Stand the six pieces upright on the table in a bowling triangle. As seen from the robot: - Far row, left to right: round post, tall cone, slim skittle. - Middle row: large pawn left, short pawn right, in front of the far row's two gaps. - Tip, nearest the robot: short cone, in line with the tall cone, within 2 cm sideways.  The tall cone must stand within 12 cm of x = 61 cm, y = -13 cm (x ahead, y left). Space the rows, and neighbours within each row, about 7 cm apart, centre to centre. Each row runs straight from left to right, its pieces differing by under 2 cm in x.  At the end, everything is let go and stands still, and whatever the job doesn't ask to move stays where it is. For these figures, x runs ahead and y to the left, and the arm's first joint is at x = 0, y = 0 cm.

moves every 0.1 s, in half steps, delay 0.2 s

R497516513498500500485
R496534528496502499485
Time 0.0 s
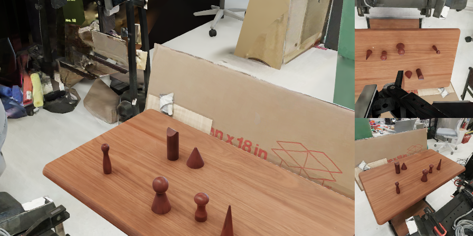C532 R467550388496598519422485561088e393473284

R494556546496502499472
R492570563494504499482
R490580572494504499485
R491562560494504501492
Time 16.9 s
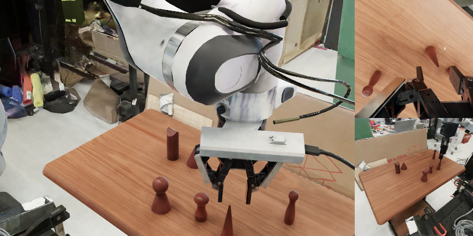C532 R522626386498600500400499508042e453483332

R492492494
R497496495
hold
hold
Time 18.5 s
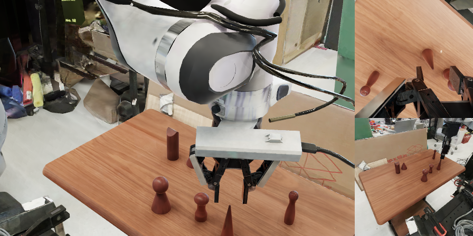C532 R520625385499600500400499506042e452482330

R505580503
R509570502
R511548504
R511532504
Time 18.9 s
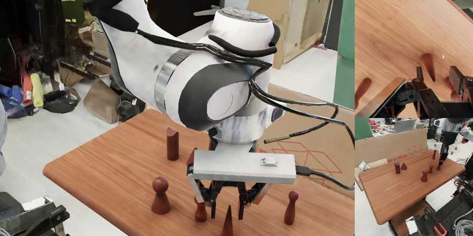C532 R519635385499600500400499504042e457486333

R511516504
R509508502
R509504502
R508504500
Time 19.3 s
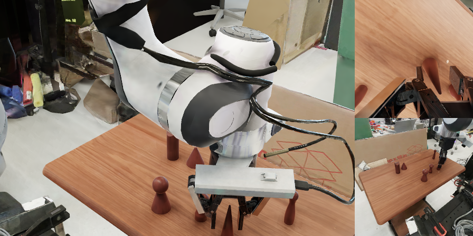C532 R520640385498600501400498504042e460489334

R506504501498504499460
R506506501496504499460
R504504501498504499461
R502504501498502500471
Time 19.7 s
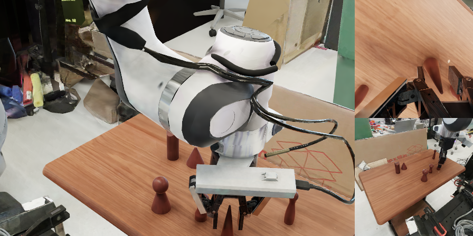C532 R520640385499600500400499504034e460490335

R502502500498502500481
R502502500498502500485
R500502498498500500485
R498502499499500502485
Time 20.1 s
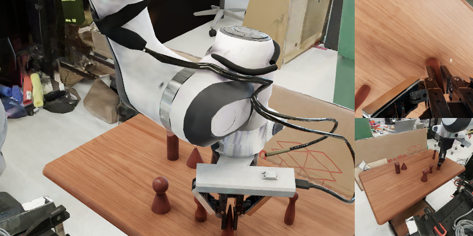C532 R521640386499600500400499506016e460490335

R497502497
R497502497
R497502497
R497502497
R495490497
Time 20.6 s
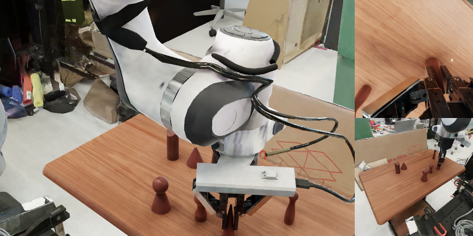C532 R521640386500600499400500506016e460490336

R495480497
R501458504
R507436511
R507438511
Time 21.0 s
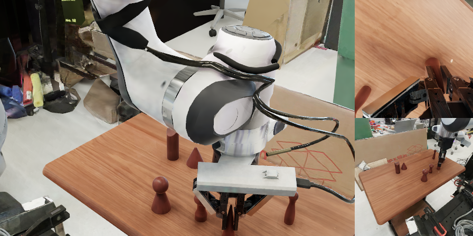C532 R521640385499600498400499506016e460490336

R500446510
R493462506
R491474504
R488480503
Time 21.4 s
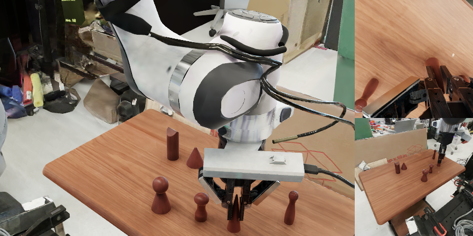C532 R523635386499600497400499506016e458489335

R488480503
R490482502
R491484498
R493490496
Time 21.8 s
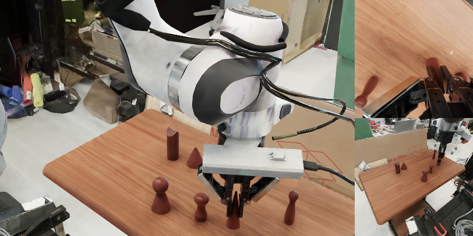C532 R523634387499600498400499506016e458488335

R494496493
R497500495
hold
R502504501
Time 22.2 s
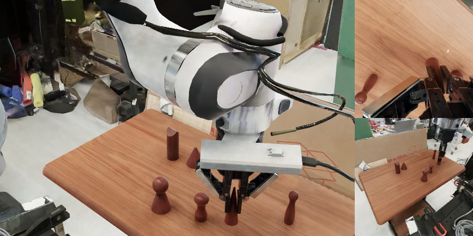C532 R522632387498600499400498506016e456486334

R503504503
R503502503
R503502503
R503502503
R503502503
R503502503
R503502503
R514494515
R523486528
R540486548
R554490564
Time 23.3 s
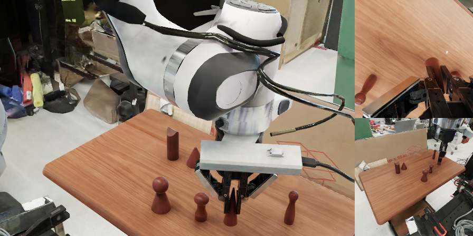C532 R522631387499600499400499506016e456486334

R555498567
R560512574
R561526578
R560532572
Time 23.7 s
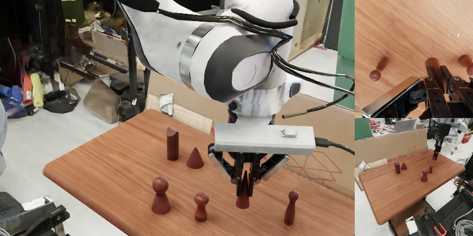C532 R528628394500600500400500505016e458489335

R554550564
R549562552
R537568535496506501490
R527566520496506501490
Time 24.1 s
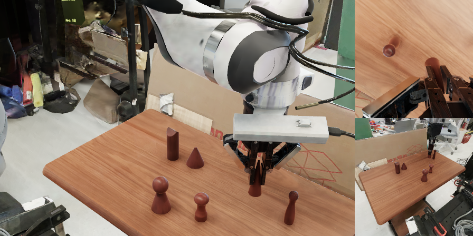C532 R535630404499600501400499503016e463495340

R519552512496506499490
R518536508495504497490
R516522507495504497490
R515514505495504495490
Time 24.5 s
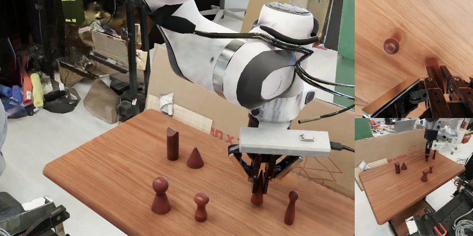C532 R537638407497600501400497504016e468502343

R515510503495504495490
R515510501495504495490
R515510501495504495526
R515510501495504495526
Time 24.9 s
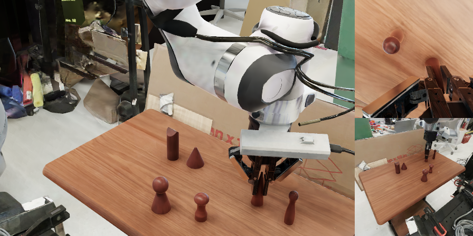C532 R537639407497600501400497504016e468503344

R511510502497504497526
R508508500497502497517
R506504499498502499507
R504502499
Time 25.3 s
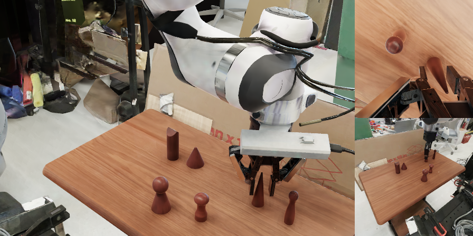C532 R539640408498600500400498505038e468504345

hold
hold
hold
hold
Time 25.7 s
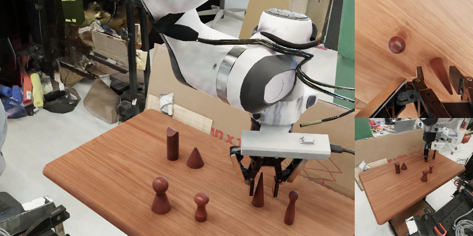C532 R539641408499600499400499506041e468505345

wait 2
R495480497
R493462496
R490424494
R486388491
R459370483
R428366473
R411404469501508504500
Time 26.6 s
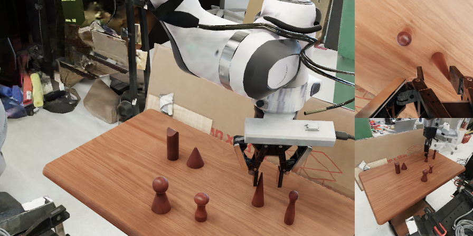C532 R541633408500600499400500506041e466501344

R406444464501518506500
R408476464501532506508
R414494466503542505508
R421500471503548503509
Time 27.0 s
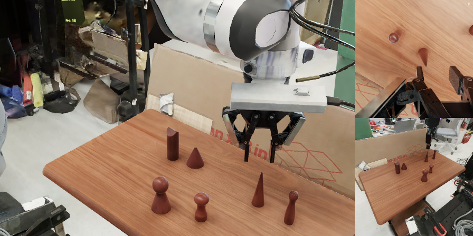C532 R534619406500600498401501511042e458491340

R430500473504552499500
R434502474504552499500
R435504476506552499500
R437508476506554499500
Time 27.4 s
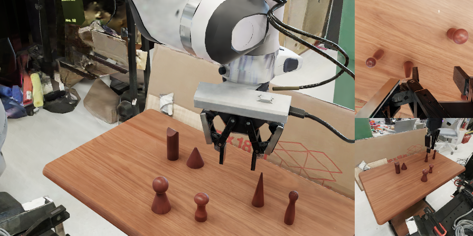C532 R524621403498600497406499533052e454487339

R437510476505554497500
R444512478503554497500
R450514481504552499500
R463506484506538499500
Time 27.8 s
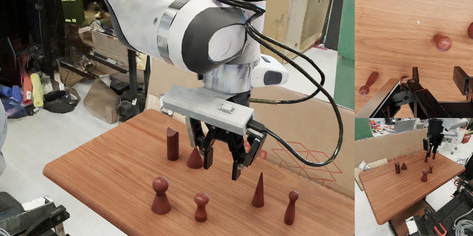C532 R517623400498600498418500557052e450485339

R472508486506536499500
R476508487506534499500
R477510489504534499500
R477510491504530499500
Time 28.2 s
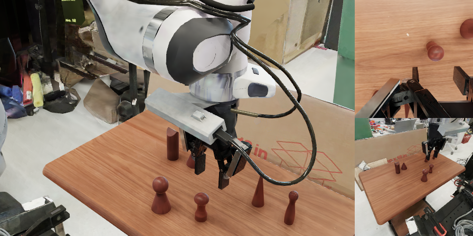C532 R513626399498600498431500572052e449484339

R478512493504526499500
R478514495504522499500
R480514494506518499500
R485512495506512499500
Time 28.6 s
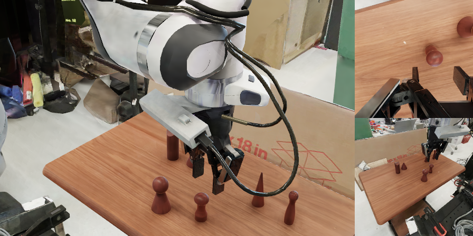C532 R511628398499600498442501581052e448484340

R488508494504508499500
R491506496504504501500
R491504498
R491504498
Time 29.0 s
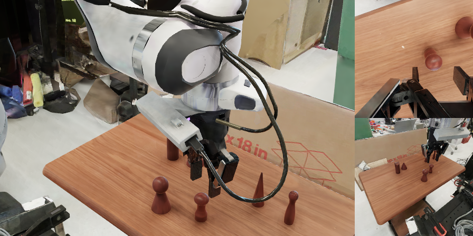C532 R510629398499600498446501584052e448484340

R491504498
R491504498
R493502497
R495500497
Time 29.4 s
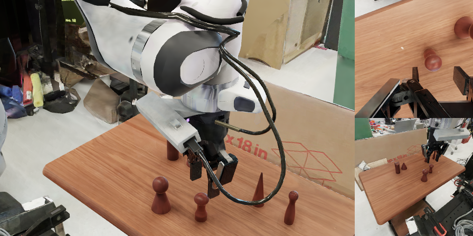C532 R510629398499600499448500585052e448484340

R498496499
R498496500
R500494500
R500494500
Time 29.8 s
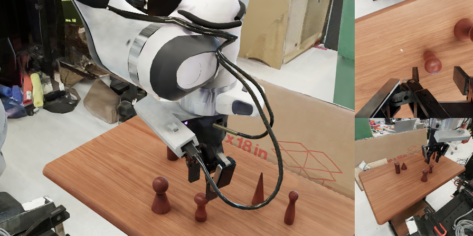C532 R509630397498600500448499585052e448484340

R500494500
R500496498
hold
hold
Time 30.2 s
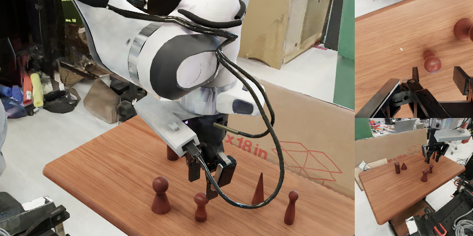C532 R510629398499600501447499585052e448484340

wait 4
R500518500
R499538502
R500550502
R503560505
R506554507
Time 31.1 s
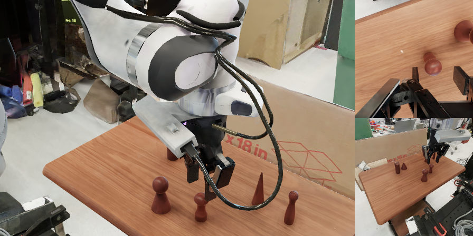C532 R509630397498600500447499585052e448484340

R508546508
R509532510
R511522512
R511516514
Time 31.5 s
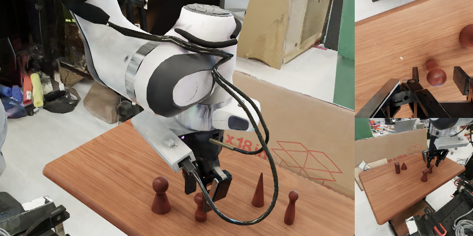C532 R508636396498600500447499585052e450486342

R513514513
R511514514501502498460
R511514514501502498460
R511512512500500498460
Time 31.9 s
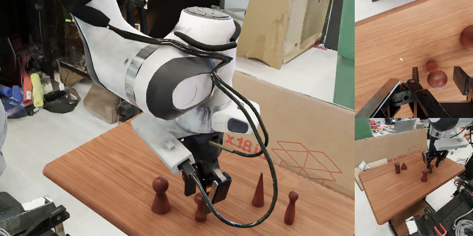C532 R508637396498600500447499585050e450487343

R508510508500500500461
R505506505500502500471
R502506501498502500473
R500506498498502500473
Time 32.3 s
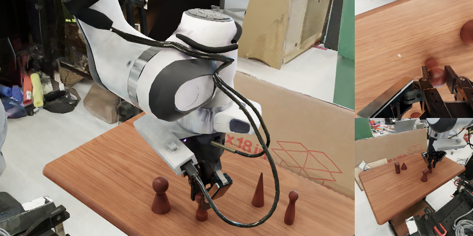C532 R509638398499600501447499585028e451488344

R498506499498502500473
R497506497
R497506497
R497506497
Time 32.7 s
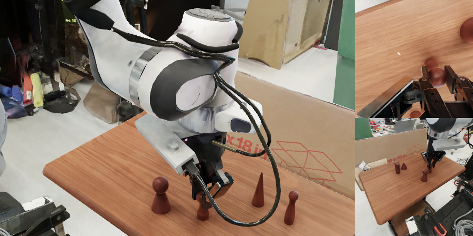C532 R510638398499600501447499585028e451488344

R497506497
R497494497
R497484497
R503462493
R510440490
R510440490
R504446489
R495456489
R489466488
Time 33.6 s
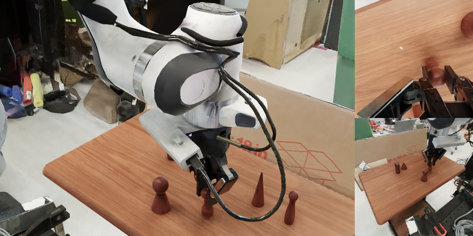C532 R512635398500600501448499585028e451488343

R489472488
R489472488
R491474488
R491480490
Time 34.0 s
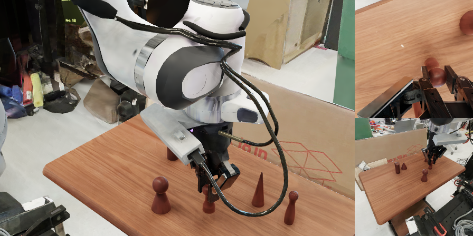C532 R512633398499600501448499585028e450486343

R492488492
R494498491
R497504495
R500506498
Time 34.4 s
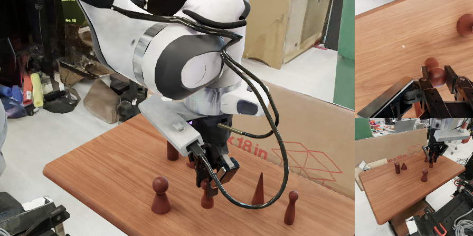C532 R511630397499600500448499585028e448485341

R502504501
R505504503
R505502505
R503502505
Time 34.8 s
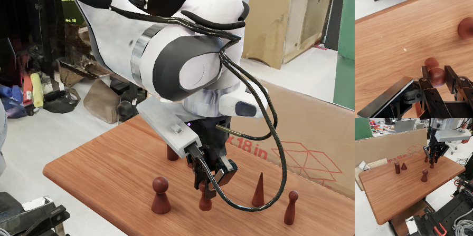C532 R510630396498600500448499585028e448484340

R503502505
R503502505
R505502505
R505502503
R505502503
R505502503
R516496498502494500490
R529488493502490500490
R553486482500486500490
R571486471500482500490
R563490471498486500490
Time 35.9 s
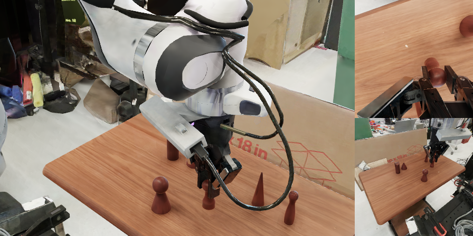C532 R513629396499600501445499584028e449484340

R567506468497484503490
R567518470497482505490
R558524476495484505490
R549540482495482505490
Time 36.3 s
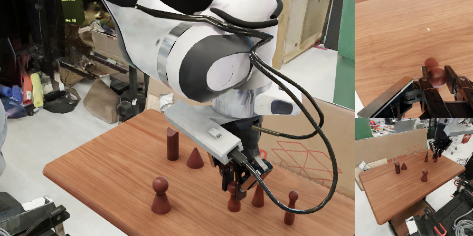C532 R524627391501600502439499579028e452485338

R539552489495480505490
R522556499497480505490
R513556503497482505490
R508544506499488504490
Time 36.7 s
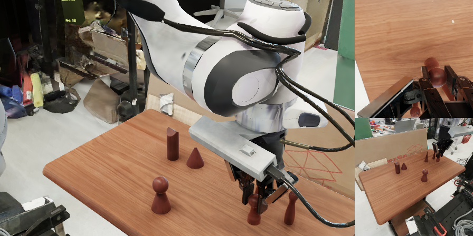C532 R532632388500600501432500573028e457489338

R506532507499494502490
R506518507
R505510505
R503508503
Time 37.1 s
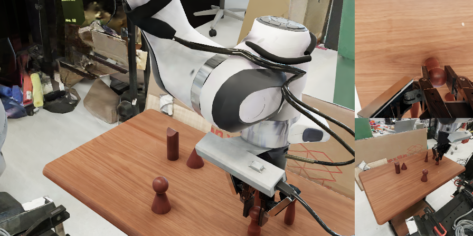C532 R532638387498600500427499569027e461493340

R503508503
R503508503500500500518
R501508504500500500518
R500508502500500500518
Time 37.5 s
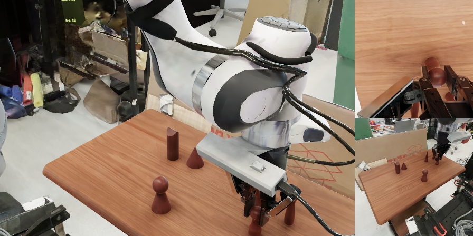C532 R533638388498600500427499569027e461494340

R500508502500500500511
R502502501
hold
R500496502
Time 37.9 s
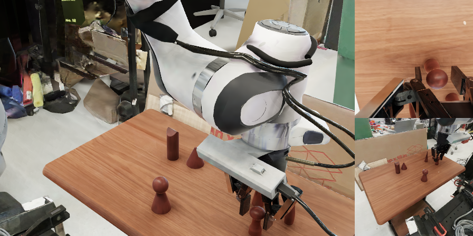C532 R533639388498600500427499569046e462494340

hold
hold
hold
hold
